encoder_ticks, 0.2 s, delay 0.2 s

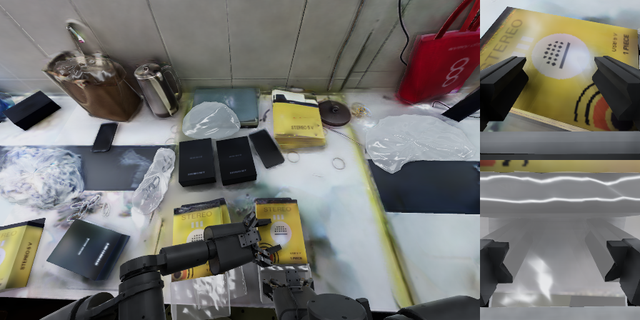R joints -39 74 1 -118 36 100 94, 256 -207 22, 27 1 -96, 6 -100 1, 49. L joints -94 -110 155 -86 -1 54 7, 362 -172 69, 25 -74 -63, -95 -33 0, 60. Camera 288 -99 635, 49 4 -87, 4 -100 -3
1600,2892,2056,706,2454,3181,3114,49,974,800,3811,1074,2032,2663,2130,60

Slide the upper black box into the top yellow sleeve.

1612,2908,2012,705,2402,3177,3147,49,974,800,3811,1074,2032,2663,2130,60
